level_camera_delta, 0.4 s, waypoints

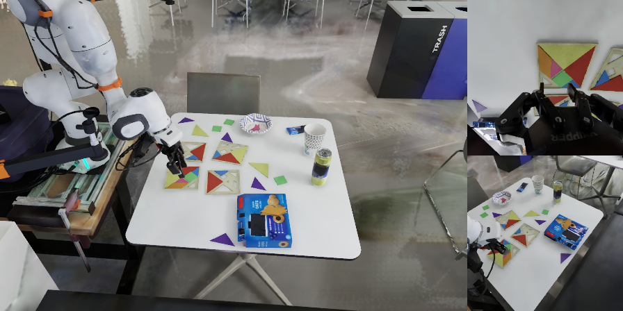R -190 856 913, 28 96 -1, 3 1 100, 53. Camera 920, 0 65 76, 100 0 0

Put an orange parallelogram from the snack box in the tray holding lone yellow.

R624472430504510512499
